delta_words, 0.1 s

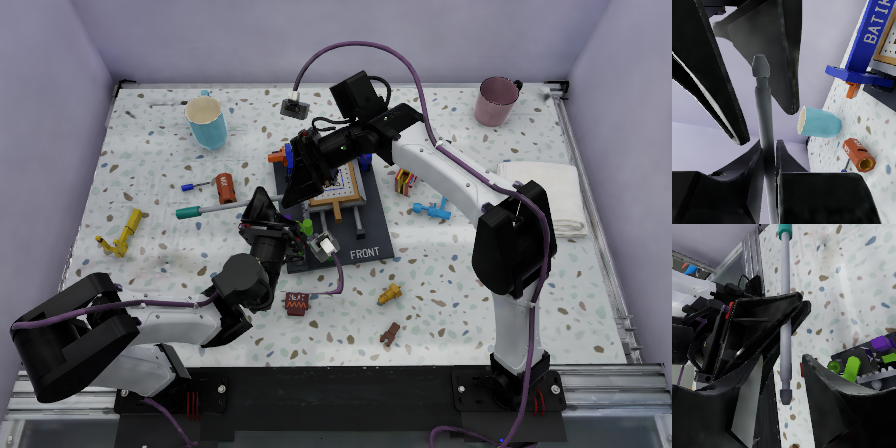R -83 730 455, -89 39 -24, 10 68 73, 39. L -125 743 464, 20 -8 98, 22 98 3, 9. Camera 949, 0 88 48, 100 0 0

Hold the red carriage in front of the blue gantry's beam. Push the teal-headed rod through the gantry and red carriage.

R left 2 away 3 tipaway 1 cw 1 open 1 L tipaway 0 close 9
